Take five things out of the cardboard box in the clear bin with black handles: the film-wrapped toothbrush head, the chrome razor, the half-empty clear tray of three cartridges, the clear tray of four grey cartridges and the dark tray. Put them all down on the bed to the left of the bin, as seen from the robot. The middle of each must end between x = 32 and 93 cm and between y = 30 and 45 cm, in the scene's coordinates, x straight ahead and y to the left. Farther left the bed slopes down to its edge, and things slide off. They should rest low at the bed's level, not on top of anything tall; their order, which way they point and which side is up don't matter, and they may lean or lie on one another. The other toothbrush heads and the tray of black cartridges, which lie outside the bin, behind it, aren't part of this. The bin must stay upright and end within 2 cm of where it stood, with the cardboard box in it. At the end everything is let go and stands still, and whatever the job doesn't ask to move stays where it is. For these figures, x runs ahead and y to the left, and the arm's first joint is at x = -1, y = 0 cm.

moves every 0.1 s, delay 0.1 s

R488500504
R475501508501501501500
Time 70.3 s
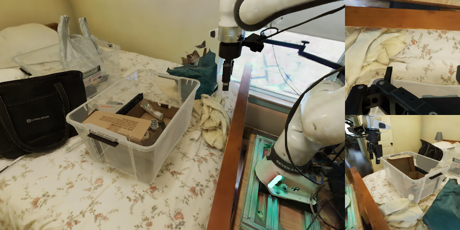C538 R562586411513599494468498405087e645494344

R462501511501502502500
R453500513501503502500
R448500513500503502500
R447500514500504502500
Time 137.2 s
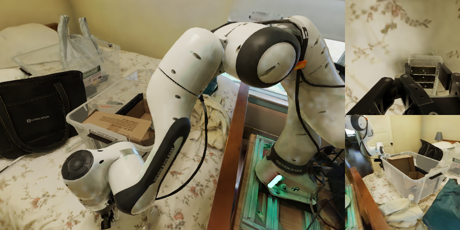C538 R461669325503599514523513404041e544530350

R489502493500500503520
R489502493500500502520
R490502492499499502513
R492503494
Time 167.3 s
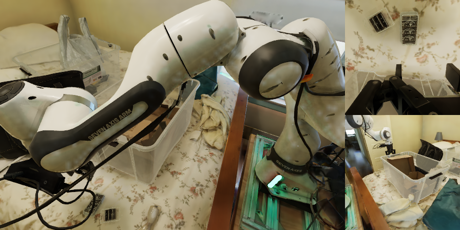C538 R439630338509598516403505525064e547528344

R521429528497494500500
R525436538497494500500
R529452543497495500500
R530464542497495499500
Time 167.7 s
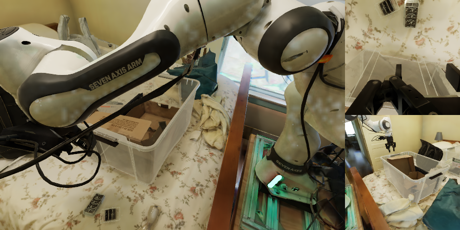C538 R443607348508599513402505518064e554516349

R531477541497494499500
R531483540496493500500
R530488540496493500500
R529490541496494501500
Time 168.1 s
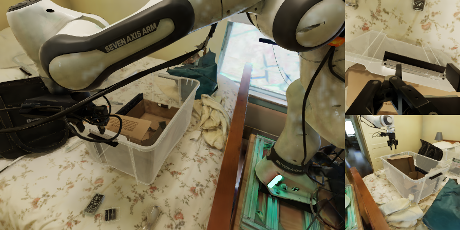C538 R449601359510599511401508513064e560509353

R527493542497495502500
R526496542497495503500
R525498542498495503500
R525499541498496504500
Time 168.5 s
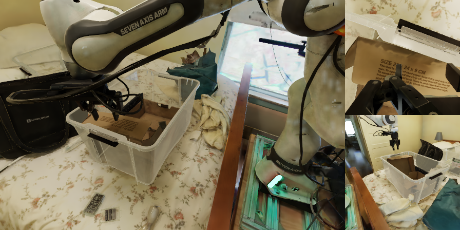C538 R456599372510599508401510507064e566504358

R525498541498496504500
R525498541498496503500
R524497541498496503500
R523497542498496503500
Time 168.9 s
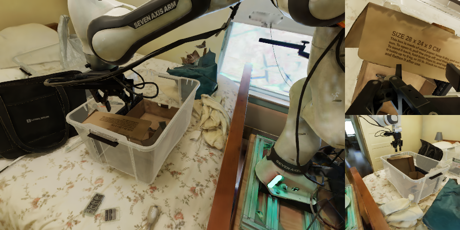C538 R463599385510599506401510502064e571501361

R523498542498496504500
R523498542498496504500
R523498542498496504500
R523497541498496503500
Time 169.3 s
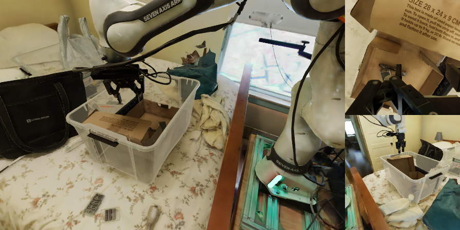C538 R471599400510599504401510497064e575499365

R522497541498496503500
R521498541498496504500
R521500542498496504500
R521502542498495504500
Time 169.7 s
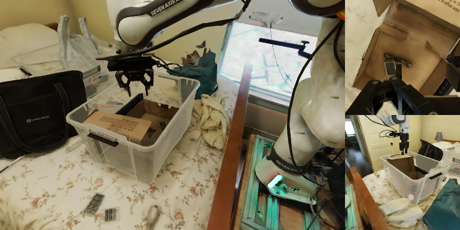C538 R477599411510600502401510493064e577498368

R521505542498494503500
R520507541498494503500
R519511540498494503500
R518516540498494503500
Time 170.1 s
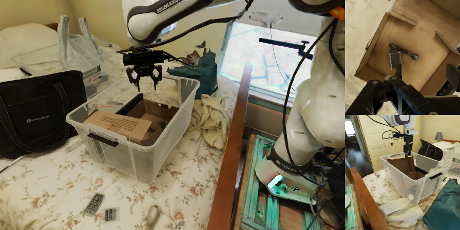C538 R484601423509600499401509487064e579497371

R516522539498495503500
R514528538499495503500
R511534536500496503500
R510538534500496502500
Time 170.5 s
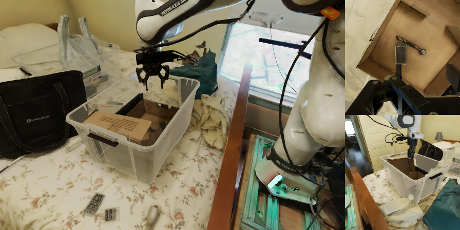C538 R491607435508600495402507481064e578499376

R508542530500496502500
R506544527500496502500
R504546523500496502500
R503547521500496502500
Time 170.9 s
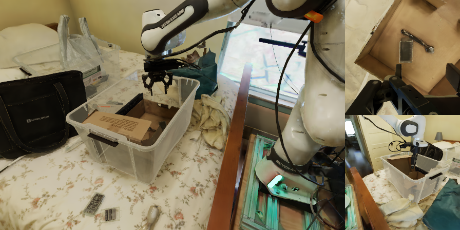C538 R495620442509599493403507477064e575502380

R502548518501497502500
R500549515501497502500
R499550513501498502500
R498550511
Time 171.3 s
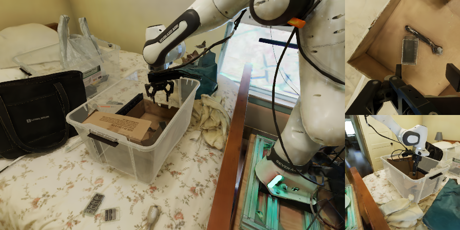C538 R497632445509599492404506474064e570506384

R498547511
R498541511502500502500
R498534511502500502500
R496522510502500502500
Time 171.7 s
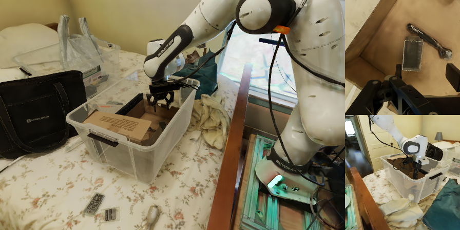C538 R498646446509599491404506473064e565512387

R495517509503500502500
R494514509503500502500
R494514509502500502500
R494514509502500502500
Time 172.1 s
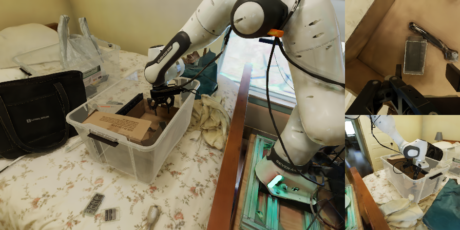C538 R499652446509599491404507473064e563515389

R494513510502500503500
R494513511502500503500
R494512511502500502500
R494512510503500502500
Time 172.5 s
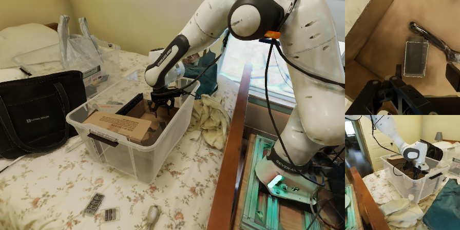C538 R499655447509599491404506473064e562516389

R493509510503499502500
R492506509503499502500
R493504509502499502500
R493502509502500502500
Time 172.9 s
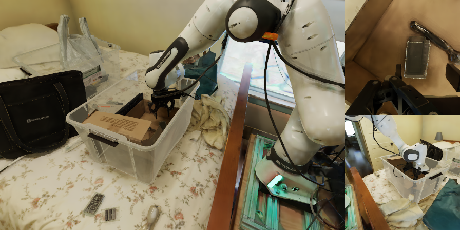C538 R499657447509599491404506473064e561517390

R493502509502500502500
R494502509
R495502507
R496502505
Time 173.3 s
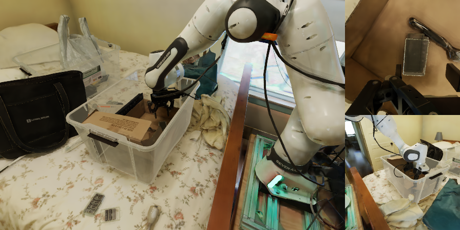C538 R498657448508599492404506473064e561518390

R498502502
R499501501
hold
hold
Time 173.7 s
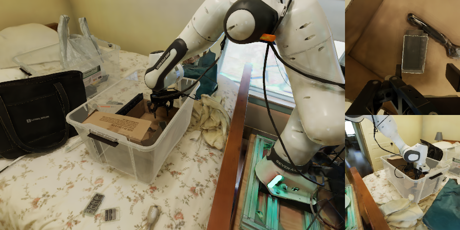C538 R497658449507600493404505473064e561519391

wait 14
R503510496501503498500
R506521494501506496500
R506521494501506496500
R506526494502506496500
R504527496502506497500
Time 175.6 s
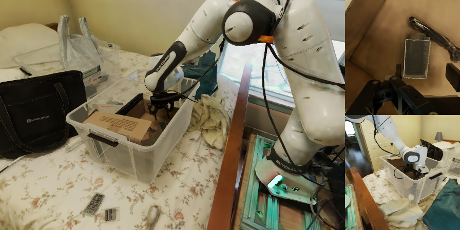C538 R499661448509599492403507475064e559520391

R504526497503506497500
R503521498503506497500
R502518500503504498500
R501515501502503498500
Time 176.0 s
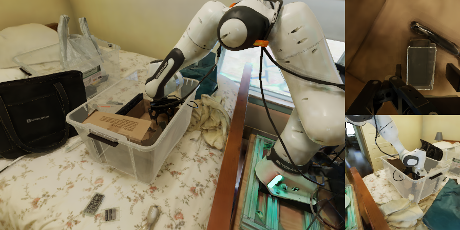C538 R500668446511599492403509479064e557523391

R500514501502503499500
R500512502502503499500
R499513502502503499500
R499513502502502499500
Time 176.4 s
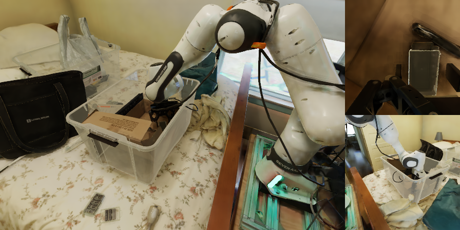C538 R501671446511599492403509480064e556525392

R498512502502502499500
R497510502
R497508502
R496507502
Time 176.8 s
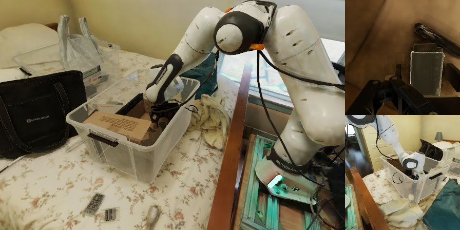C538 R502673446512599492403510480064e555526392

R496506502
R496505502
R496505502
R496504502502502500460
R497504501502502500460
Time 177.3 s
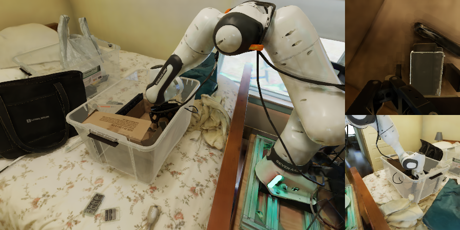C538 R501674446511599493402510480059e555527392

R498503501501501499460
R500502501501501499460
R500500502500500499460
R502500501500500500460
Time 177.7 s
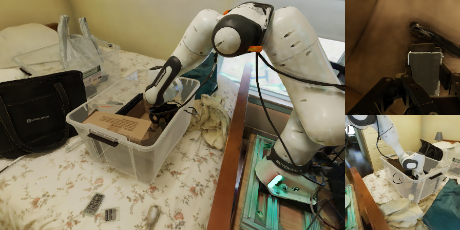C538 R500674446511599494402510482040e554527392

R502500501500500500460
R502500500
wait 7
R500490500
R499480501
R498463502
R496448501
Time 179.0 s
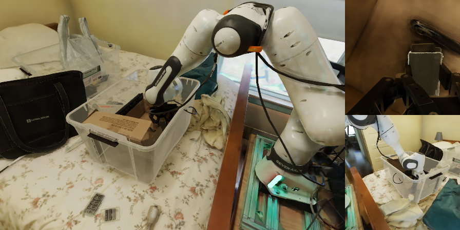C538 R500674447511599495402510482040e555527391

R495436498
R496430495
R497424492
R499420490
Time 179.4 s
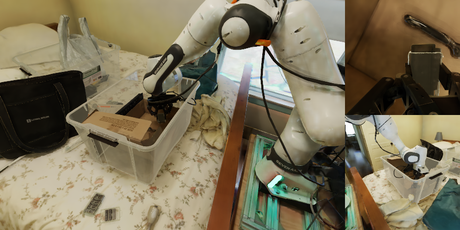C538 R497659448510599494402508482040e558520389

R501415487
R502412486
R500411481501502498490
R498412478501504499490
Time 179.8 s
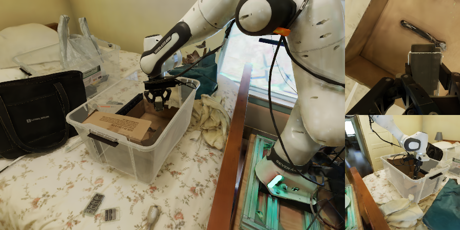C538 R494637446509599493402508482040e565510384

R491419471502505499490
R486424465502505499490
R483439462502504499490
R482451462502504498490
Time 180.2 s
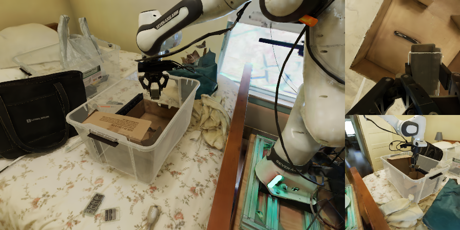C538 R489615438507600493401506487040e573502377

R483464464503504498490
R483471466503505498490
R482476466503506499490
R481478465503506499490
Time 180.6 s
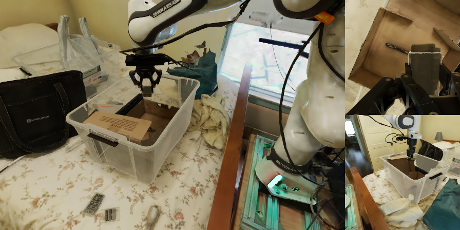C538 R482606426506600494400505492040e575500373

R480480465503506500490
R480482464503505500490
R480485464503505499490
R479486464503505499490
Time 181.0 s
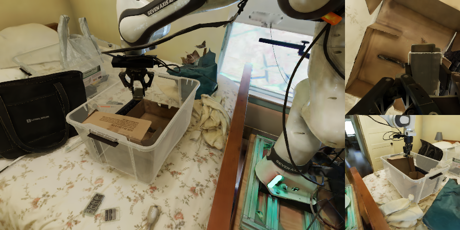C538 R474603415504600495400504499040e574500369

R478488464503504499490
R477490465503504499490
R476493466503504499490
R474495467503504499490
